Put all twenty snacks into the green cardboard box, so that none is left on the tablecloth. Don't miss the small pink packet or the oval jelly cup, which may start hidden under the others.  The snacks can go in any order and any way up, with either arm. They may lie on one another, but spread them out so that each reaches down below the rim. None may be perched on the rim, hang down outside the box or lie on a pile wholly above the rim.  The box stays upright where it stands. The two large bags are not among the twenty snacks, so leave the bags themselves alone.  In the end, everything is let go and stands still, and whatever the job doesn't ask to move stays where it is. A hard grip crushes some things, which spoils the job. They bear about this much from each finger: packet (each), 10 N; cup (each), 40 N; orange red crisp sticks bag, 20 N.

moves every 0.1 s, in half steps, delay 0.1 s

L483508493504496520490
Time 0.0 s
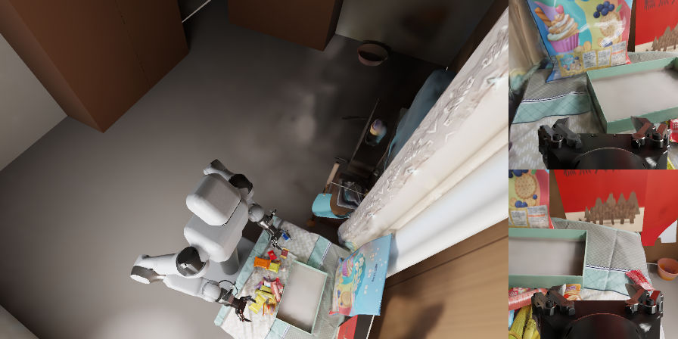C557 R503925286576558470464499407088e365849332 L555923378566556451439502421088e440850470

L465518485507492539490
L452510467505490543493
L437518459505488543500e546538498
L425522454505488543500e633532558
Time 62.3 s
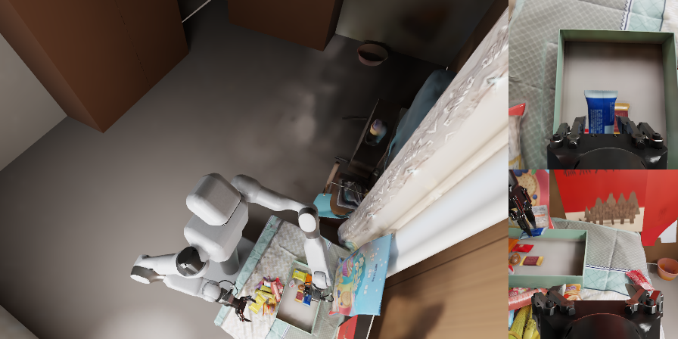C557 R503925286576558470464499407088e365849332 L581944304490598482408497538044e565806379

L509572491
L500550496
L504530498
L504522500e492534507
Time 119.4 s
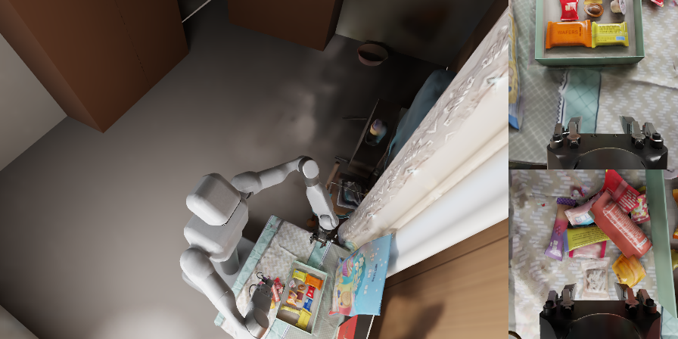C557 R511958305500600500586500450056e497804261 L598934381491598483409498541056e567795445

R499516498
R498516501e519502519
R498516501e521502523
R501512497
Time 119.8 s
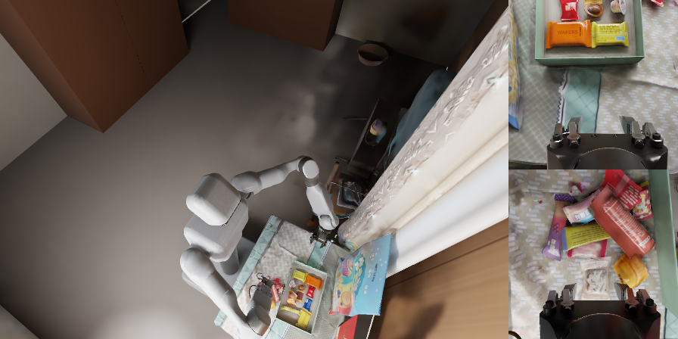C557 R511961305499600500586501449056e499806263 L598934381491598483409498541056e567795445

R500510496
R498508501
R498508501
R498508501
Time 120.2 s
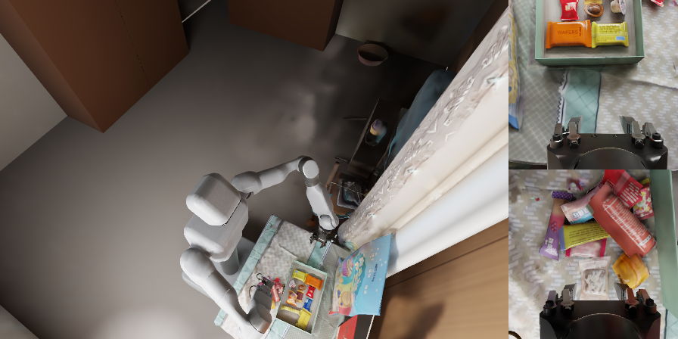C557 R511962304500600500586500449056e500807265 L598934381491598483409498541056e567795445

R498508501
R498508501
R499506503
R500500500
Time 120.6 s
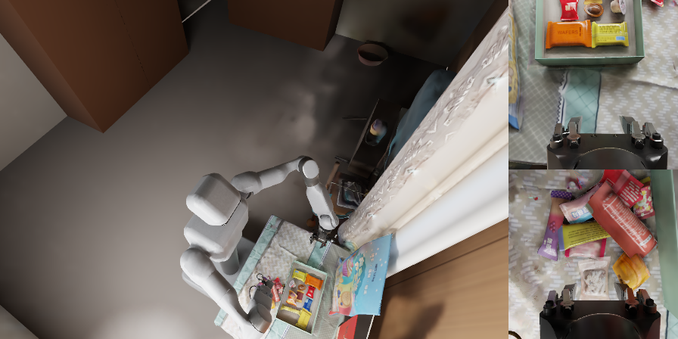C557 R512963304500600500586500449056e500807265 L598934381491598483409498541056e567795445

hold
R500498500
hold
R500500500500500500495
R498504501500498500495
R498504501500498500495
R498502501500500500495
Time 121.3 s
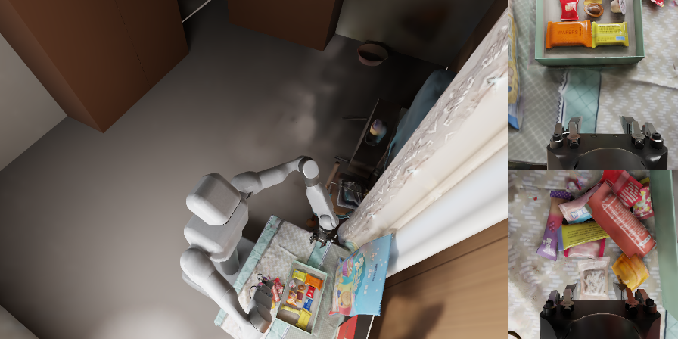C557 R512963304500600500586500450052e500807265 L598934381491598483409498541056e567795445

R498502501500500500495
R498502501500500500495
R500500500500500500495
R500500500500500500495
